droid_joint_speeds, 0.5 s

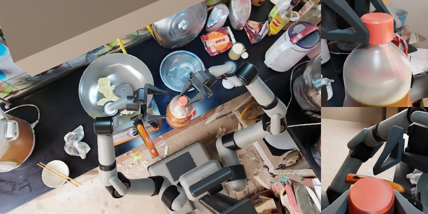R joints 8 136 80 -88 133 38 -83, 301 -22 460, -26 94 -21, 96 26 -1, 35. L joints 36 146 105 -70 124 38 -93, 329 40 426, -46 -88 -8, -89 46 0, 89. Camera 127 155 1231, 24 -12 -96, -45 -89 0

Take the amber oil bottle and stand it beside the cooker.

[0.00, 0.00, 0.00, 0.00, 0.00, 0.00, 0.00, 1.00, 0.11, 0.09, 0.36, -0.09, -0.03, 0.11, 0.31, 0.01]
